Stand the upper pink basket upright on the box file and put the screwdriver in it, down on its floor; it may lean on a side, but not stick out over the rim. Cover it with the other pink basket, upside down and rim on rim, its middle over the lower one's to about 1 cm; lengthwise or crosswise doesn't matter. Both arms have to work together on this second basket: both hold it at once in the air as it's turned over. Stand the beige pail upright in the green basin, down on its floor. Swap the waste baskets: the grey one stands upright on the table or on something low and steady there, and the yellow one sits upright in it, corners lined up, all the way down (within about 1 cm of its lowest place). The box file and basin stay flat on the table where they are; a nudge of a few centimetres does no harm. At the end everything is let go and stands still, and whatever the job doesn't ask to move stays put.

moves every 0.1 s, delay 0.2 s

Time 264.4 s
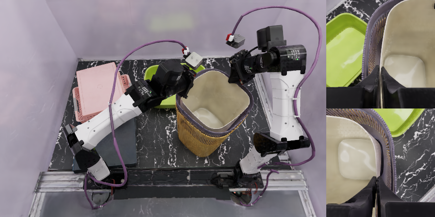C559 R557645372457577547576504564002 L521647373568539562567499426004

R501501501500499499518 L499494498
R501505499 L500493499
R501506499 L500493500
R501506499 L500493500
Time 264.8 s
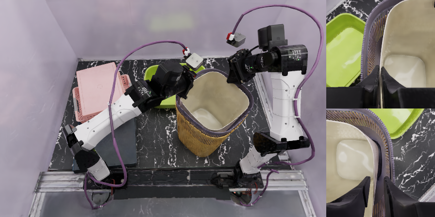C559 R557644372457576548576502565022 L521648373569539561566500425004

R501506499 L500493500
R499498500500500503500 L500493500
R497490501504499507500 L500493500
R497476502510499512500 L500494500
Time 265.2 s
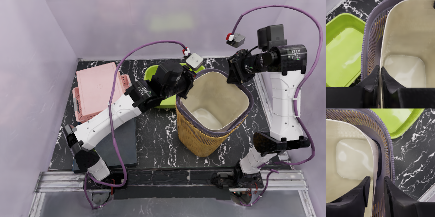C559 R557644372457577547576502565022 L521648373569539561566500425004

R498463502516499516500 L501495500
R517458493519507515500 L501497499499499499497
R537456484521515512500 L500500499
R557465477519525507500 L499498498496500501497
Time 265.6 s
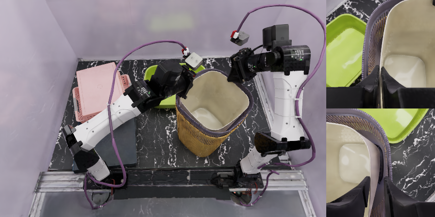C559 R558642373451571550576506565022 L521647373569538561566500425004

R564473473517529504500 L498496497493500502497
R564481473514530502500 L497480497491500500497
R566485475513532501500 L499474498490500500497
R566487476513532500500 L502473497492501498497
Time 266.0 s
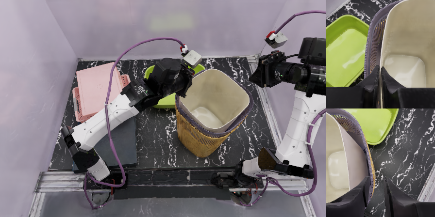C559 R576634365465558573590501543022 L519642372569537562567499426004

R566489475512532499500 L501476498495501497497
R552490479511526499500 L497479497498500496497
R538490485509519498500 L496476496501500495497
R518492494507509499500 L494473494503500493497
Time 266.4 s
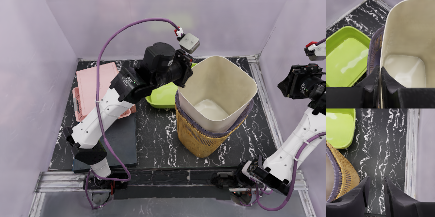C559 R598633355497551586600499504022 L517625369572531562566495425004

R507492499505503500500 L493470491505500492497
R501493501504501500500 L490467489506500491497
R498494501503500500500 L486458486508499489497
R498494502503500500500 L483451482510500487497
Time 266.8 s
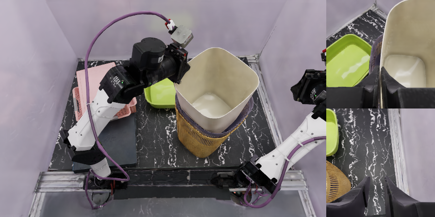C559 R606633352508548587600498492022 L514616367574524563566495425004

R498494501503500500500 L482448479511501486497
R498494501 L481449478512501486497
R498496501 L482452478512501486497
R499498500 L484454479512501486497
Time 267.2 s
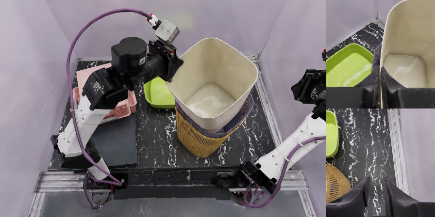C559 R606632352508547588600498492022 L506603362574511566567494426004

L486456482512500486497
L490459486512500487497
L493460489512499487497
L499468495509499489497
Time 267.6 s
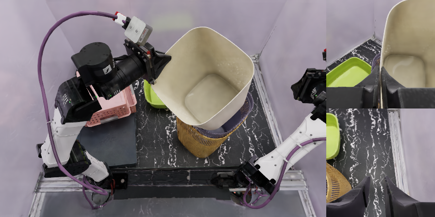C559 R605631352508545589600498492022 L497589351577494564564495423004

L503476499507499491497
L508485505504499494497
L511491507503499495497
L513494508502499496497
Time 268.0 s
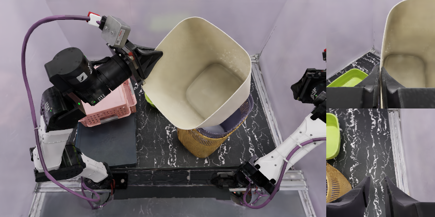C559 R605631352508545589600498492022 L492581346576482562563496422004

L513494508501499496497
L513494508501499496497
L513494509501499496497
L513494508501499496497
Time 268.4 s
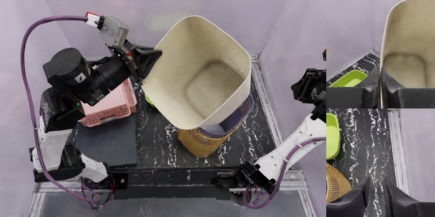C559 R605631352508545589600498492022 L491580346576481562563496422004

L512496507501499497497
L509498505
L504499502
hold
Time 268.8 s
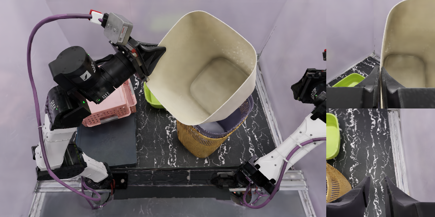C559 R605631352508545589600498492022 L494579348575479563563496423004

hold
hold
L498501499
L498501499
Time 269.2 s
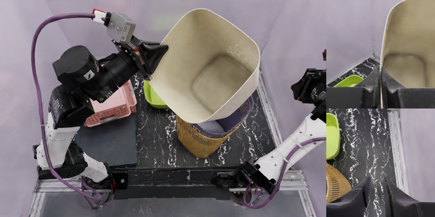C559 R605631352508545589600498492022 L495579348574478563564495423004

L498501499
L498501499
L497500499
L497499498
L497498498
L498499498
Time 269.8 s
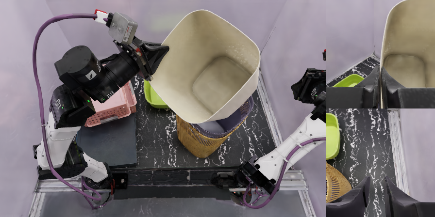C559 R605631352508545589600498492022 L496579349575478563564495423004

hold
hold
hold
hold
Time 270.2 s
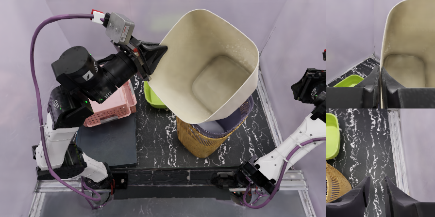C559 R605631352508545589600498492022 L495579348574478563564495423004

hold
L497500508498497498497
L493499515496494496497
L485499530493488492497
L478499544490482488497
L474501555488478486497
L475503560488476485497
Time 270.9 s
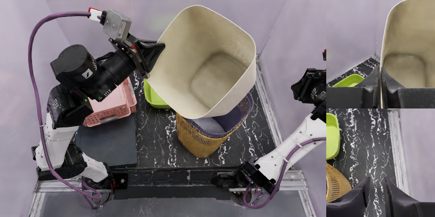C559 R605631352508545589600498492022 L492579352570478567567491427004

L477506562488476484497
L476508561489477483497
L475512562489477484497
L474515562490478485497
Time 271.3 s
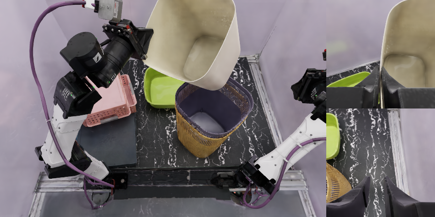C559 R605631352508545589600498492022 L484582369550482585582477447004

L478524561489480489497
L482531560489483493497
L487538555488487499497
L490543552488490504497
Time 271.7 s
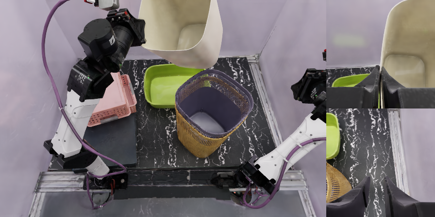C559 R605631352508545589600498492022 L477590388527489596589465471004

L493550547487494508497
L495556544485497511497
L497561541484500514497
L501567541483503517497
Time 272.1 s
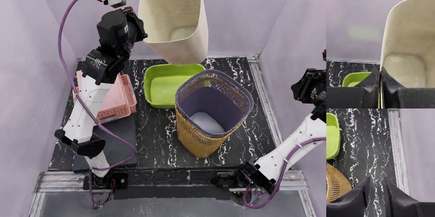C559 R605631352508545589600498492022 L474603405516502599593466485004

L504571539482505519497
L504573537482506520497
L504572534483507519497
L502569532484507518497
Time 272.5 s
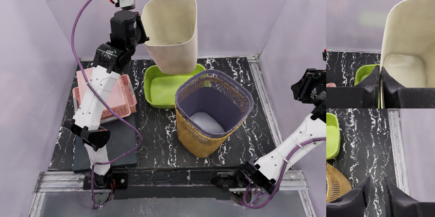C559 R605631352508545589600498492022 L474621418514518597597478490004

L501554525487506514497
L500544519489505511497
L500526509493504507497
L499510502496503504497
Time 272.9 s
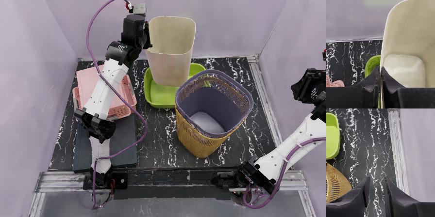C559 R605631352508545589600498492022 L475640428514534593599492488004

L498500498499502502497
L497498497
L497501498
L497501498
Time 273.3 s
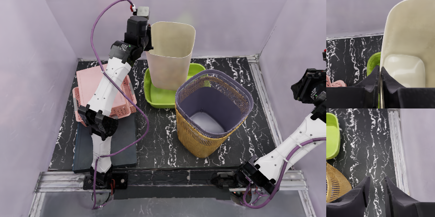C559 R605631352508545589600498492022 L476644430514538591599495487004

L497501498
L497501498
L497501498
L498501498
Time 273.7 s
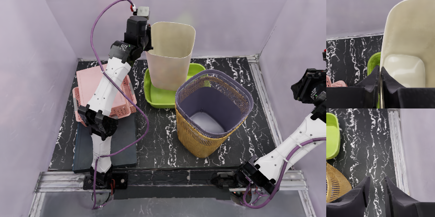C559 R605631352508545589600498492022 L475644430515538591599496486004

L499500497
L500500498
L500499498
L500498499
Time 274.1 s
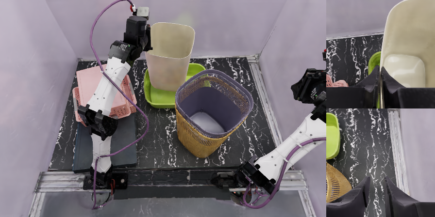C559 R605631352508545589600498492022 L475645430515539591599496485004

L500498499
L500497499
L501499500
L502501502503500498497
L503511502503500498497
L503520502503500498497
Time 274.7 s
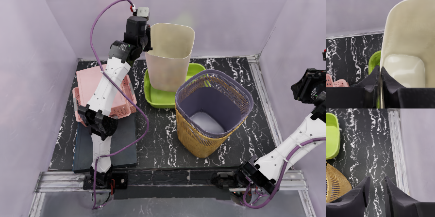C559 R605631352508545589600498492022 L475645430515540591599496485004

L504521503504499497497
L505518506505499496497
L505517508506499495497
L504518508506499495497
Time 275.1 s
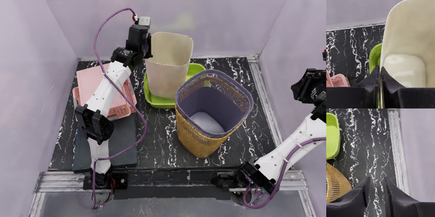C559 R605631352508545589600498492022 L474656429514544589599498486004

L504516507506499495497
L503512506506499495497
L503506506506499495497
L503503505506499495497
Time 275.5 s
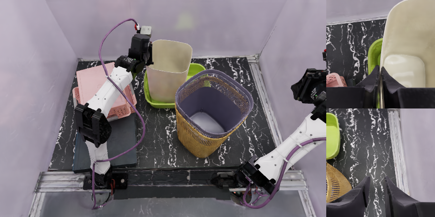C559 R605631352508545589600498492022 L475667429514545588599498486004

L502503504504499496497
L501504503503499497497
L501503502502499498497
L500502501
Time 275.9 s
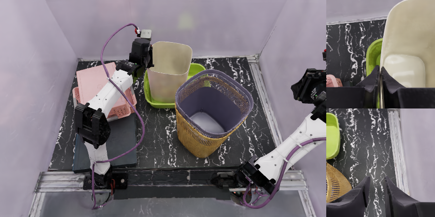C559 R605631352508545589600498492022 L475670429514543589599497486004

hold
hold
hold
L500501501501499499525
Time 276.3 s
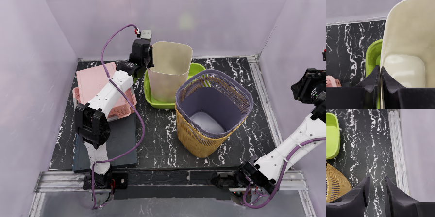C559 R605631352508545589600498492022 L475670430514542590599496486004

L500501501501500499525
L500501501500500499522
L499509499
L498517498495500503500
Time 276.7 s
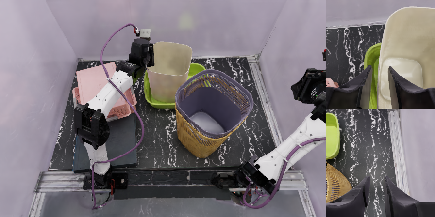C559 R605631352508545589600498492022 L475667430515538591599494486027

L498519499495500503500
L498518499495500503500
L497512497494500503500
L497507496494500504500
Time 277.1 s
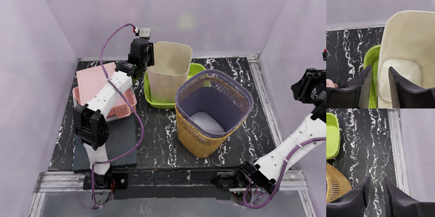C559 R605631352508545589600498492022 L475667430515537592599493486027

L497494493494500504500
L497479493496500503500
L498465490
L497461485
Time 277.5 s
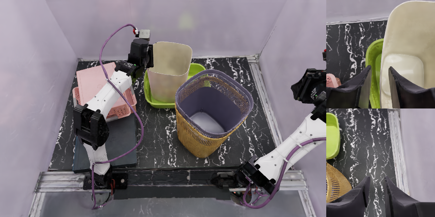C559 R605631352508545589600498492022 L474667428514542590599495487027

L504463474497504501500
L512464465496507501500
L532470452496516499500
L551469440498523497500
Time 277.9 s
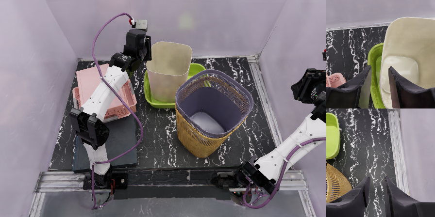C559 R605631352508545589600498492022 L473655426515541590599494486027

L563469431499528495500
L565470428500529494500
L563476430499529495500
L561482432499529496500
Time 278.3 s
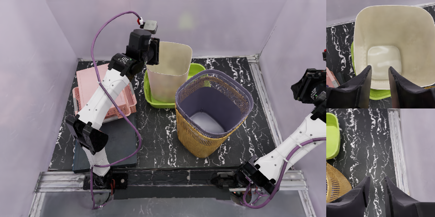C559 R605631352508545589600498492022 L487647411533542585594491467027

L560487434498529496500
L559486434499529496500
L546486445500524496500
L534485456501518497500
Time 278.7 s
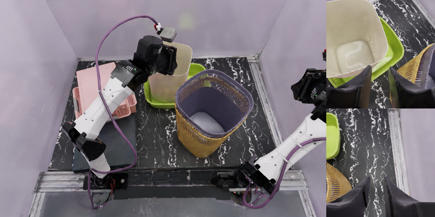C559 R605631352508545589600498492022 L505641392558540571581485443027

L517485473502511497500
L508486483503506498500
L502486490503503498500
L501487492503503499500
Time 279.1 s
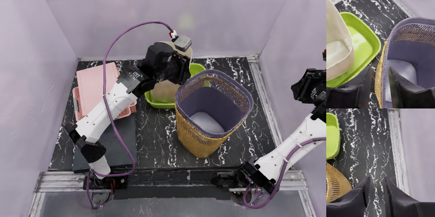C559 R605631352508545589600498492022 L516641381570539560570482430027

L501487492503503499500
L501488492503503499500
L501488493503502499500
L500490494502502499500
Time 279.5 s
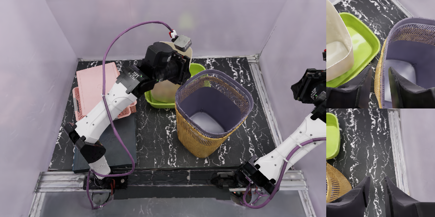C559 R605631352508545589600498492022 L516640380570539560569482430027

L500493497
L499498499
L500502501
L500504501
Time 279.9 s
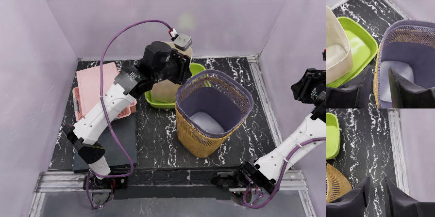C559 R605631352508545589600498492022 L516637379572536559567483428027

L500503501
L501503502
L501502502
L501502502
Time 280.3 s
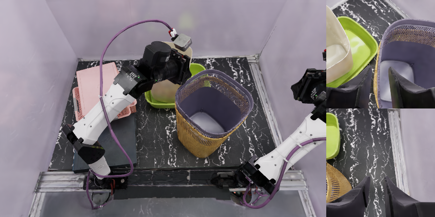C559 R605631352508545589600498492022 L516637378572537559567483428027

L501502502
L501502502
L501502501
L501504503500500499500
L502506504501501498500
L500515505
L499522505
L498519505502500498500
L498512504503500496500
L501508503504500495500
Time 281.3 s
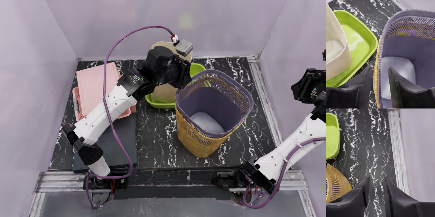C559 R605631352508545589600498492022 L517645378572540556567483427027

L501510501504500496500
L501508501503499497500
L501506501503499497500
L500501501503499497500
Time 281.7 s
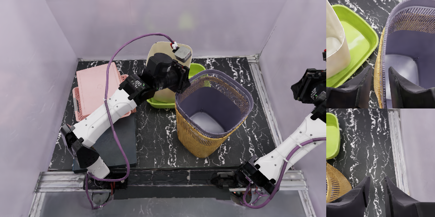C559 R605631352508545589600498492022 L517651378572540556566482427027

L499498501503499497500
L498496502503499497500
L499497501502499498500
L499498501502499498472
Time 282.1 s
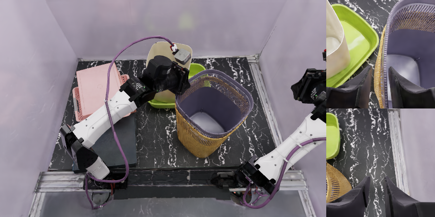C559 R605631352508545589600498492022 L517653378573539556566482427027

L499498500502499498472
L498498501502499499482
L498500501501499499494
L499500502500499500494
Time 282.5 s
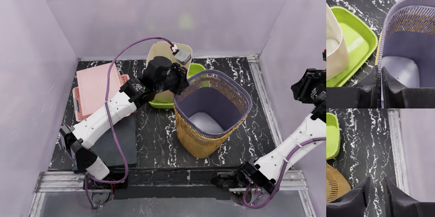C559 R605631352508545589600498492022 L517652378574538556565482426007

L499500502500499500494
L499499502
L498497501499499501494
L498490501
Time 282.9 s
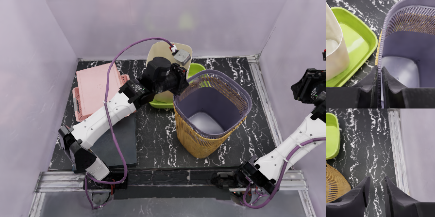C559 R605631352508545589600498492022 L517652378574537556565482426007

L498484501
L499480502
L501475502501499498494
L502478502501500497494
L501480501502500496494
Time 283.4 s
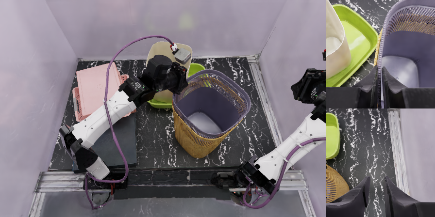C559 R605631352508545589600498492022 L516651378572540556566483427007

L502480501502500496494
L502481502502500496494
L502481502502500496494
L502481502502500496494
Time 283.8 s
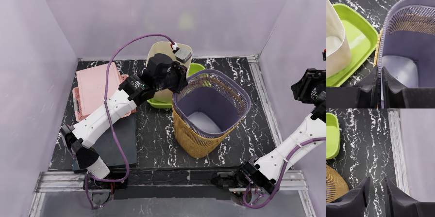C559 R605631352508545589600498492022 L516651378572541556567484427007

L502482502502500496494
L502485502503500496494
L503489503502500496494
L503492503502500496494
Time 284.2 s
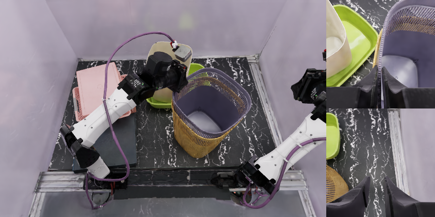C559 R605631352508545589600498492022 L516648378572541556566484427007

L503492503502500496494
L503492502502500497494
L504492502502500497494
L504493502502500497494
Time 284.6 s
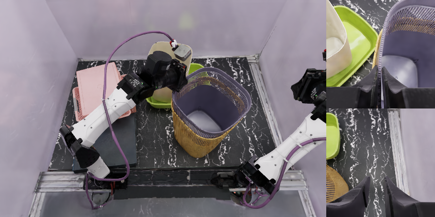C559 R605631352508545589600498492022 L516648378572541556566483427007

L503493502502499497494
L503493502502500497494
L503495501
L502496501
L501497500
L501498500
